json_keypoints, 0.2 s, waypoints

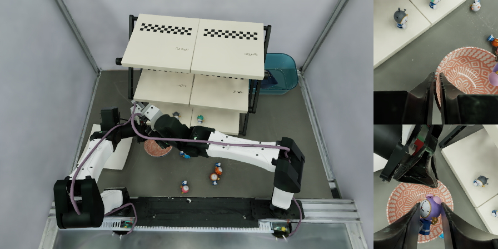R 233 155 215, 55 63 -54, 79 -61 9, 28. L 276 186 145, 44 -80 -42, -76 -58 30, 7. Camera -145 21 958, 49 3 -87, 2 -100 -3
{"right": {"points": [166.6, 79.1, 280.1, 214.0, 169.7, 212.8, 252.0, 140.3, 217.2]}, "left": {"points": [223.9, 281.8, 195.9, 265.8, 178.5, 149.5, 286.5, 194.1, 141.2]}}

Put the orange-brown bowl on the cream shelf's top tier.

{"right": {"points": [166.7, 79.3, 278.6, 225.1, 160.5, 211.6, 240.8, 148.2, 213.4]}, "left": {"points": [222.7, 282.4, 194.5, 267.7, 181.6, 146.3, 282.8, 193.2, 140.2]}}
